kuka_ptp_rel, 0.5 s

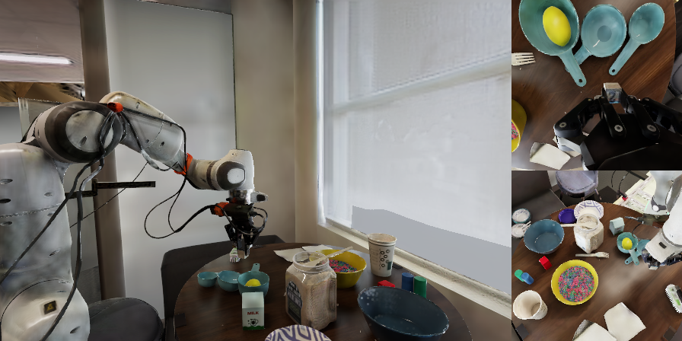R joints 20 -3 4 -122 -2 118 -9, 485 208 79, 1 -1 -100, -57 82 -1, 28. Camera 158 -562 416, 44 89 -7, 90 -44 -2

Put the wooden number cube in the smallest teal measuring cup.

PTP_REL {A1 0.45, A2 -10.94, A3 2.16, A4 -10.46, A5 1.73, A6 -0.27, A7 13.26}
GRIP(0.4)
